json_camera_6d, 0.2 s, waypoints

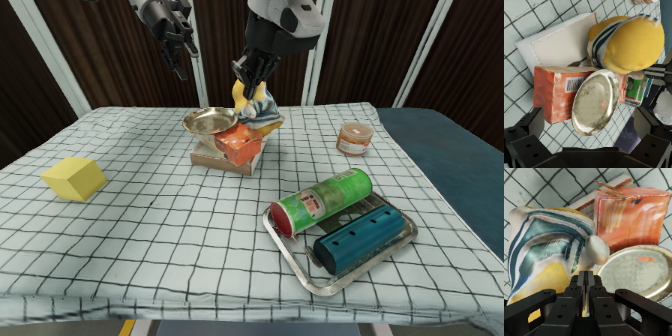R -5 -177 462, -26 55 80, -71 45 -54, 1. L -167 -270 532, 52 85 9, 56 -26 -79, 85. Camera 340, -2 -77 -64
{"right": {"position": [-0.005, -0.177, 0.462], "rotation": [0.650, 0.709, -0.275, -0.715, 0.447, -0.538], "gripper": 0.001}, "left": {"position": [-0.167, -0.270, 0.532], "rotation": [0.646, -0.457, 0.611, 0.560, -0.260, -0.787], "gripper": 0.085}}

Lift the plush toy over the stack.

{"right": {"position": [0.001, -0.177, 0.461], "rotation": [0.647, 0.706, -0.286, -0.723, 0.450, -0.524], "gripper": 0.000}, "left": {"position": [-0.167, -0.270, 0.532], "rotation": [0.647, -0.456, 0.611, 0.559, -0.261, -0.787], "gripper": 0.085}}
